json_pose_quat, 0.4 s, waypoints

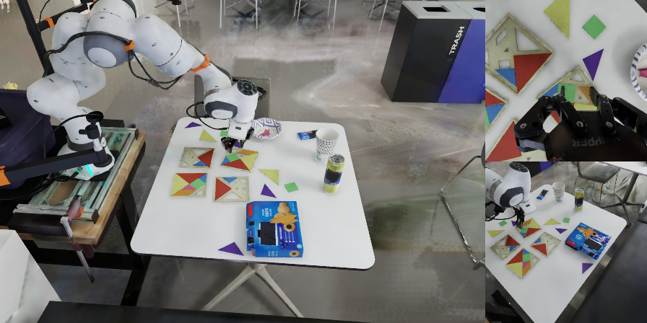R 530 124 42, -16 27 -95, 78 63 5, 53. Camera 650 -979 920, -6 76 -65, 100 8 0
{"arm": {"position": [0.530, 0.124, 0.042], "rotation": [0.131, -0.422, -0.893, -0.091], "gripper": 0.053}}

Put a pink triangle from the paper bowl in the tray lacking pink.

{"arm": {"position": [0.583, 0.193, 0.061], "rotation": [0.050, -0.056, -0.995, -0.068]}}
